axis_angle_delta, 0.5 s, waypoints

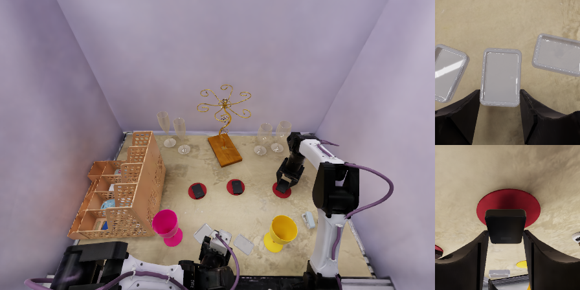R 395 -309 44, -3 0 -100, -59 -81 1, 43. L 129 0 30, 78 -34 -52, -40 -92 -1, 49. Camera -54 9 814, 67 -1 -74, -1 -100 0

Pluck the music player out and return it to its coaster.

right position: 0.0 0.0 0.0; rotation: -0.86 0.42 -0.30 0.1; gripper: 3.3
left position: 0.6 0.4 0.3; rotation: 0.00 -0.60 0.80 2.4; gripper: 3.7
